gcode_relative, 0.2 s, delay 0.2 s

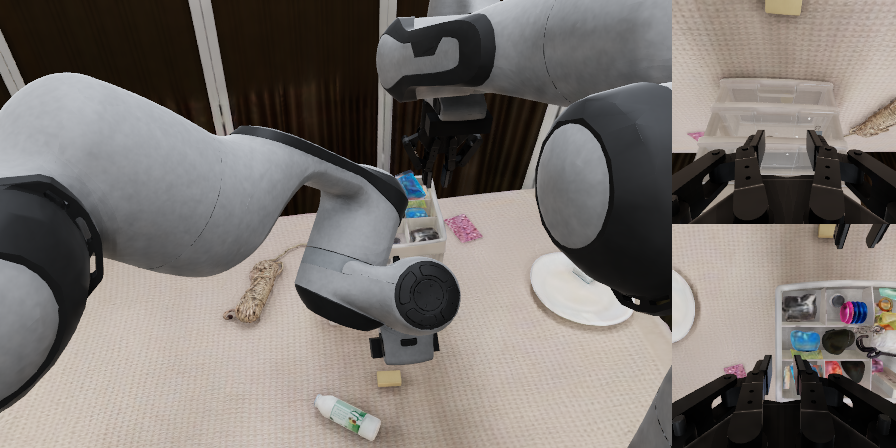R 610 -241 287, 0 1 -100, 2 100 1, 22. L 457 -127 162, 63 0 -77, -1 100 -1, 40. Camera -59 -19 799, 74 -5 -67, -9 -100 -3

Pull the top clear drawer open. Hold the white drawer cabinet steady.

T1 G91 G1 X-0.2 Y-0.3 Z-0.7
T2 G91 G1 X0.2 Y0.3 Z-0.7 A0.0 B0.0 C0.0 S39.9
